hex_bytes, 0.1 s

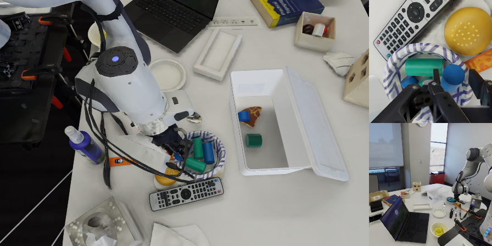R -17 626 220, 27 95 -15, -84 31 45, 43. Camera 689, 0 89 45, 100 0 0

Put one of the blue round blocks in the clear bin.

7FE8027F68008008008DB
